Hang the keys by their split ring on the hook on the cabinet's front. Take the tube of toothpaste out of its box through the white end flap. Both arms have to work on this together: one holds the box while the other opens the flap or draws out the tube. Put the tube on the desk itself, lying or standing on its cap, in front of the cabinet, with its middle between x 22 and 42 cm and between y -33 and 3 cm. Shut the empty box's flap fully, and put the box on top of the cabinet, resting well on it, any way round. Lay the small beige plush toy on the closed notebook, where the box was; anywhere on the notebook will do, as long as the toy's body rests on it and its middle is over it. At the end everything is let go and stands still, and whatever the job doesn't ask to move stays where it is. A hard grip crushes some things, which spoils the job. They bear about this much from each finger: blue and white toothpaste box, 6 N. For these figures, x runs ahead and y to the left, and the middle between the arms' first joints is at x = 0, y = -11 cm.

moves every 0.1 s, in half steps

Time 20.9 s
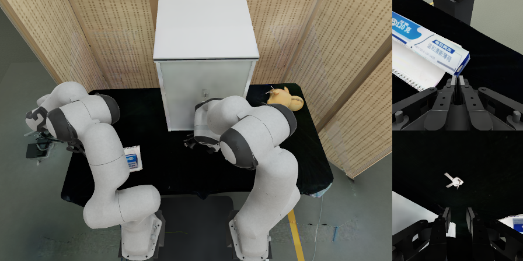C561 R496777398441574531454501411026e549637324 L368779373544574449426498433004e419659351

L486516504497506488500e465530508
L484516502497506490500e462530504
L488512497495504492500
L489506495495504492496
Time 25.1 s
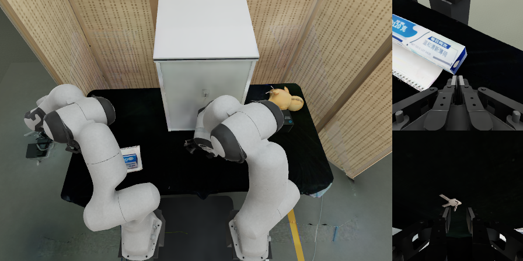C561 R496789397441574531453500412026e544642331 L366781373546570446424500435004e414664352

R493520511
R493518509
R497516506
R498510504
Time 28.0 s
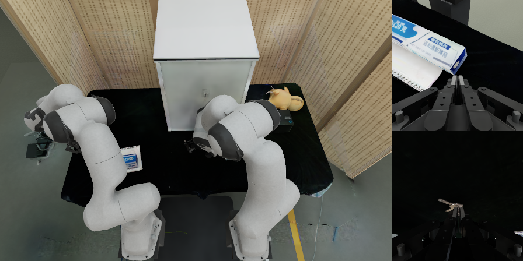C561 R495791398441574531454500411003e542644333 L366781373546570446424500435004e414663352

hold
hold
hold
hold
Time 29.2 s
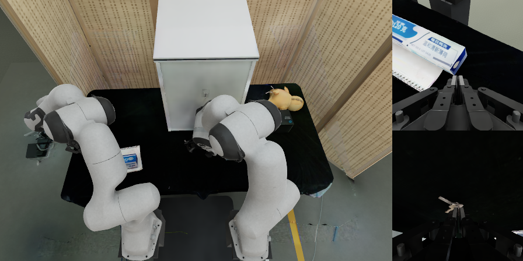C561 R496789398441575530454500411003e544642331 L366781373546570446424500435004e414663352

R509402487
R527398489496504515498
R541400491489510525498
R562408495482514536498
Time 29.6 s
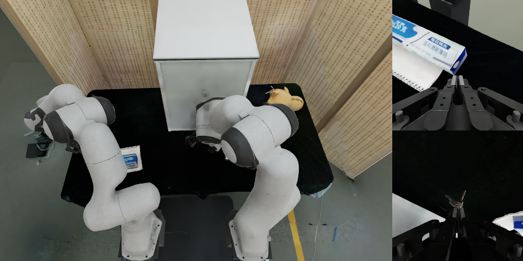C561 R499775398438573529452495412003e552636323 L366781373546570446424500435004e414663352

R572414498479516545498
R578418499475516549498
R578420499475516549498
R575420502475516549498
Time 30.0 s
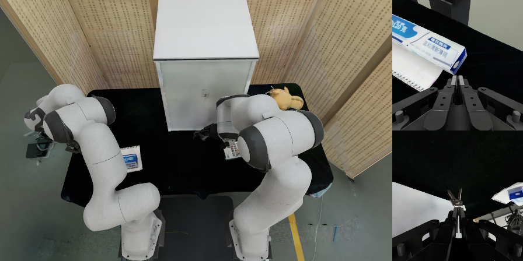C561 R511765401426562527448473419003e562632318 L366781373546570446424500435004e414663352

R571418502475516549498
R567418503475516549498
R567418505475516549498
R567418507475516549498
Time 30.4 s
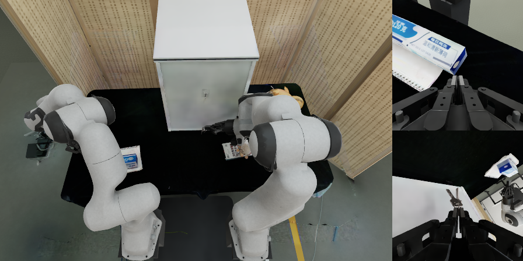C561 R523754402416547527450451428003e570630315 L366781373546570446424500435004e414663352

R569418508477516549498
R570418510477516547498
R570418512477516547498
R570416516477516547498
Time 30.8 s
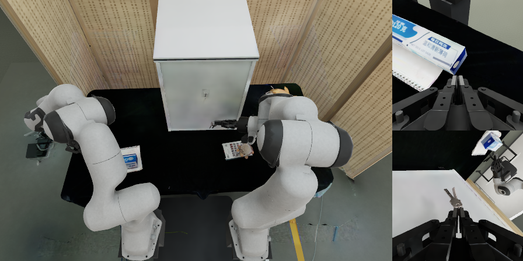C561 R534743404410531530457432440003e575630313 L366781373546570446424500435004e414663352

R573414520477516547498
R575416524477514547498
R575416526479514547498
R578420528479514547498
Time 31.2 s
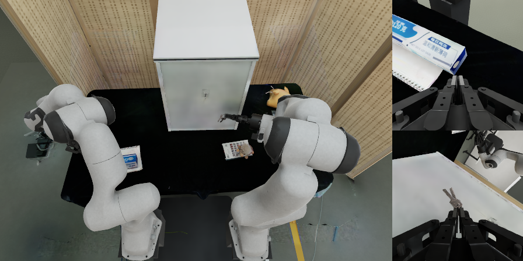C561 R546731406407513535470417453003e578630312 L366781373546570446424500435004e414663352

R580426527479514547498
R557450524486510534498
R534474520492504521498
R512490517497502510498
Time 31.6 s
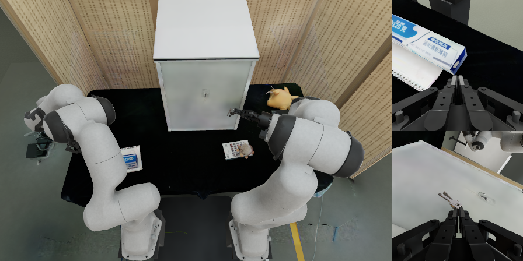C561 R554724407408503540481409462003e580630312 L366781373546570446424500435004e414663352

R504494516501500506498
R502494516503500506498
R502494516503500506498
R504496516
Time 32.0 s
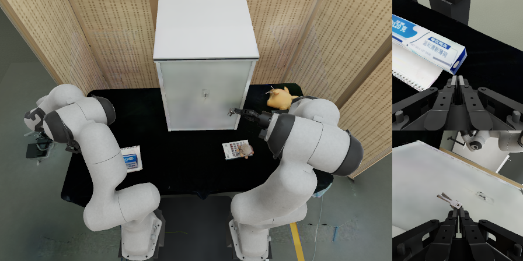C561 R554724408408501539483409462003e580630313 L366781373546570446424500435004e414663352

R504498514
R503500510
R500500504
hold
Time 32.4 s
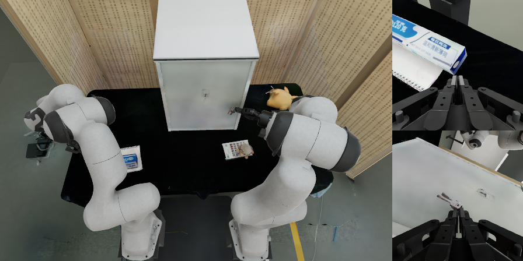C561 R554724409408500539484409462003e580631316 L366781373546570446424500435004e414663352

hold
hold
hold
hold
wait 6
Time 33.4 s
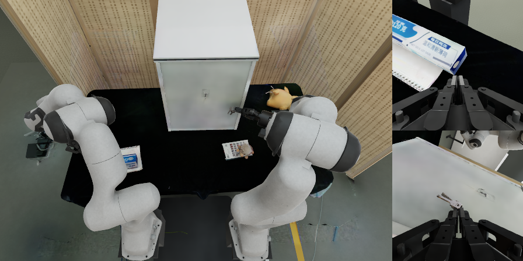C561 R554724409408500540483409462003e580631316 L366781373546570446424500435004e414663352

hold
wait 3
R479478496
R459458496
R443442496
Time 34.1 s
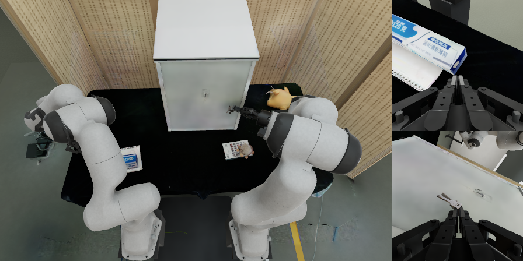C561 R552721409408499539484410460003e580630313 L366781373546570446424500435004e414663352

R433434495
R433432495
R435430493
R437432493494502499498
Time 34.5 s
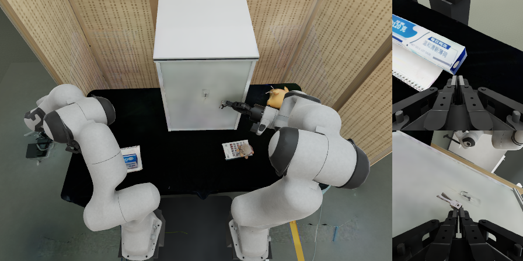C561 R541711409408498538484410459003e579628302 L366781373546570446424500435004e414663352

R439434493494504499498
R457454495494504497498
R477476494494504497498
R494492497494504499498
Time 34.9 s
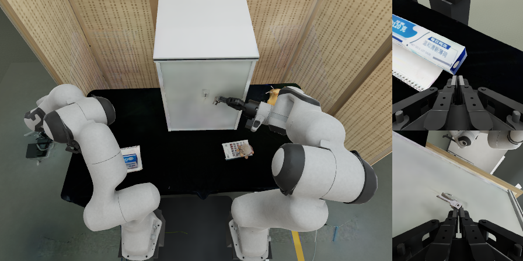C561 R535703408408499538484411458003e579628293 L366781373546570446424500435004e414663352

R500502500494504499498
R500506504492502499498
R502506504494502499498
R500502504494502499498
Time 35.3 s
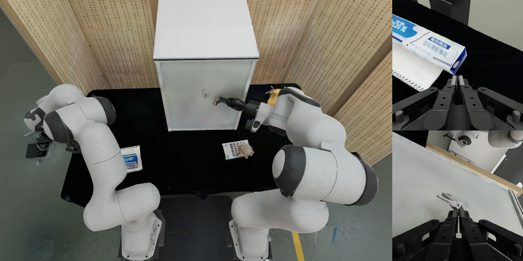C561 R535704408408499539484410460003e580628292 L366781373546570446424500435004e414663352

hold
hold
hold
hold
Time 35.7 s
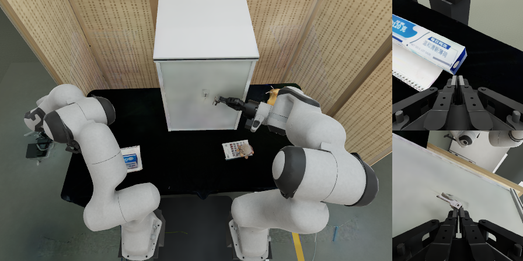C561 R534704408408500540483409461003e579628291 L366781373546570446424500435004e414663352

hold
hold
hold
hold
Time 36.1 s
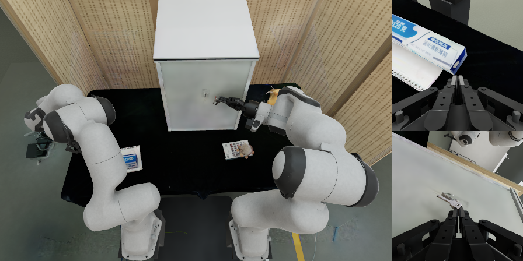C561 R535704408408500540483409462003e579628291 L366781373546570446424500435004e414663352

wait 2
R480502500
R460502500
R444502502
R434502499
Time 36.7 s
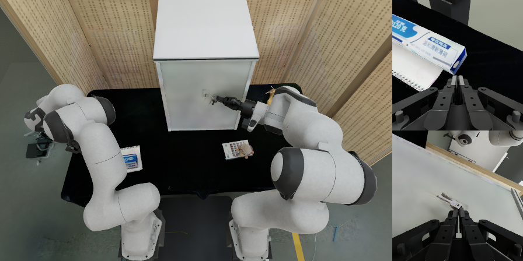C561 R530704409408500540483409462003e578628291 L366781373546570446424500435004e414663352

R442502502
R452502505
R467504512
R478504517
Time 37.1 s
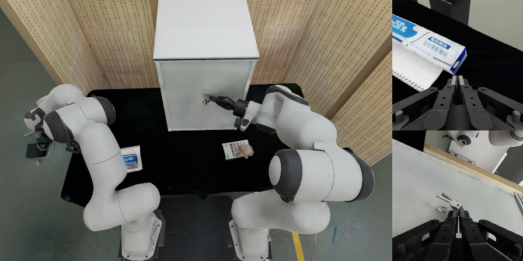C561 R523704409408500540484408463003e578628292 L366781373546570446424500435004e414663352

R484508520
R487512524
R489518523
R489526523506498497498
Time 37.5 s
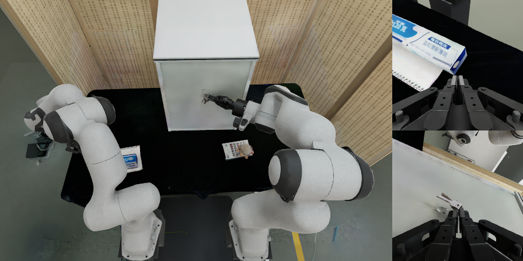C561 R522704410408500540484408463003e577628292 L366781373546570446424500435004e414663352

R491532523506498495498
R490534521506498497498
R490526519506498497498
R490524515506498499498
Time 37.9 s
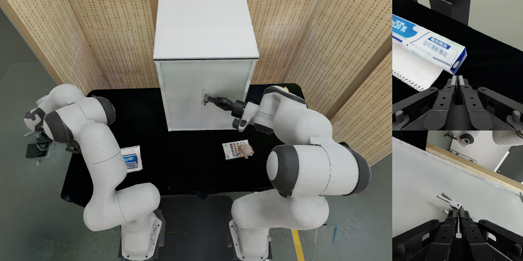C561 R522707411409501541483408464003e577628295 L366781373546570446424500435004e414663352

R491520511506496499498
R492516505506496499498
R494514499506496499498
R496512496506496499498
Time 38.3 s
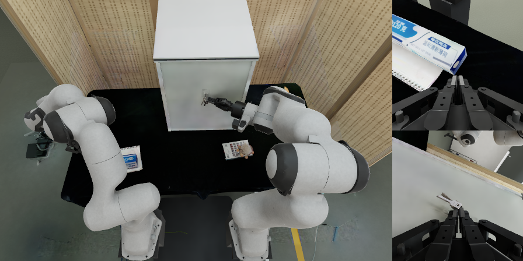C561 R522708411409501541483408464003e576628296 L366781373546570446424500435004e414663352

R496512496506498499498
R496512496506498499498
R496510498506498499498
R496508498508498499498
R496508500508498499498
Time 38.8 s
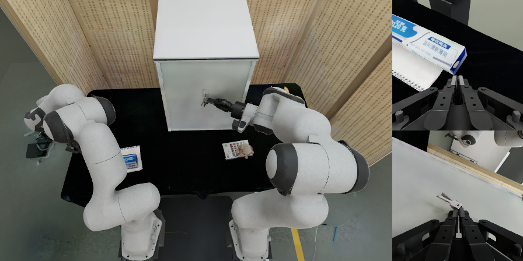C561 R522709410409501541482409463003e576628296 L366781373546570446424500435004e414663352

R496506500506498501498
R496506500
R498504502
R498502504
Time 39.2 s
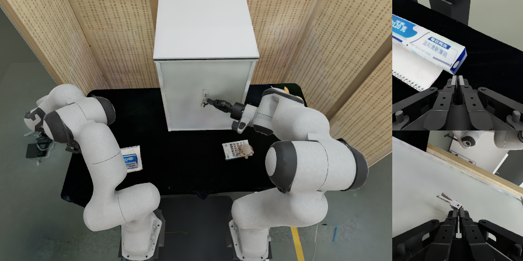C561 R521710410408500540483409461003e576628297 L366781373546570446424500435004e414663352

hold
R500496504
R500496504
R500496504
R500496502
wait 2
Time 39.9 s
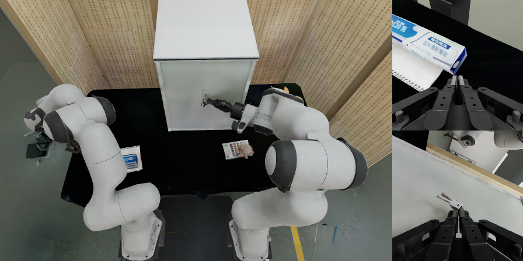C561 R521710410408499540483410461003e576628298 L366781373546570446424500435004e414663352

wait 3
R500500496
R499500494
R499500494
R499500494
R499500494
R499500494
R499500494
R499500494
R499500494
R501500494
R501500494
R502500496
R502498496
hold
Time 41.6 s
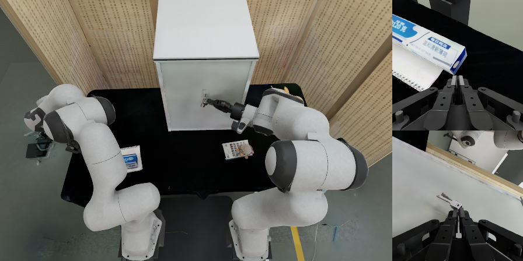C561 R521710410408499540484409461003e576628298 L366781373546570446424500435004e414663352

hold
hold
hold
hold
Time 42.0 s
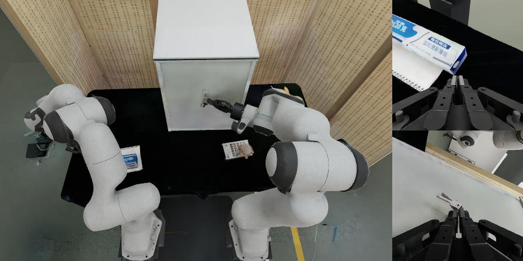C561 R521709409408499540484409461003e577628297 L366781373546570446424500435004e414663352

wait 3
R502490502
R500478500
R500470502
R498468504
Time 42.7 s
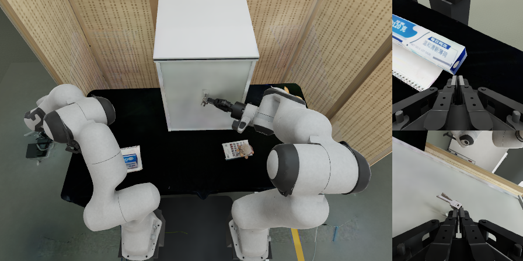C561 R522707409409499540484409461003e577628295 L366781373546570446424500435004e414663352

R497476510
R496488517
R496496517
R494502523
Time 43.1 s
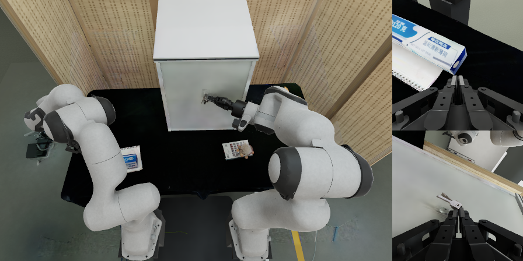C561 R522705410409499541484409461003e577628293 L366781373546570446424500435004e414663352

R493504527
R493506527
R493508525
R492510523
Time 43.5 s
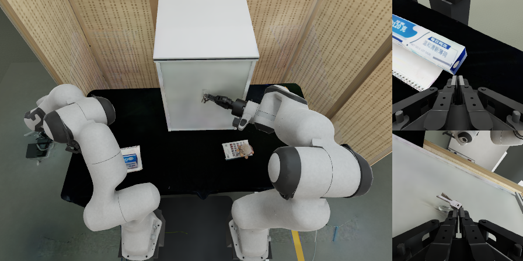C561 R522704411409499541484410461003e577628294 L366781373546570446424500435004e414663352

R492510521
R492510521
R494510517
R495508513
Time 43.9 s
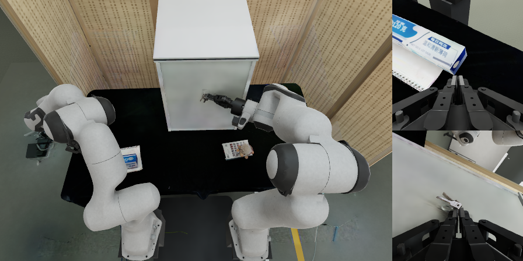C561 R521705412408500540483409461003e577628296 L366781373546570446424500435004e414663352

R497504508
R499500508
R499500508
R499500508
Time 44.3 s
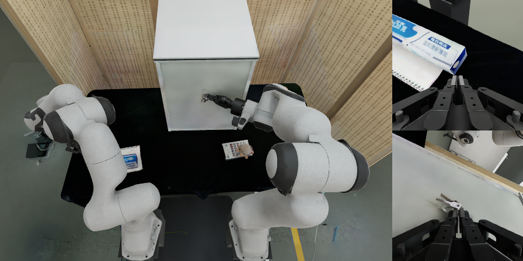C561 R521705412408500540483409461003e577628296 L366781373546570446424500435004e414663352

R499500508
R499500508
R500500504500512500498
R500502502500524500498
R500506502500524500498
R500510502502520498498
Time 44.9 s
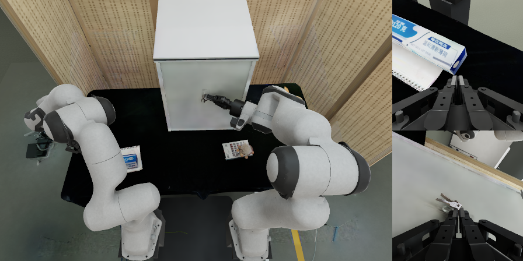C561 R521706412410500544482409463003e577628294 L366781373546570446424500435004e414664352

R502514502502514498498
R504518502504510498498
R504522502504510498498
R504526502504508498498
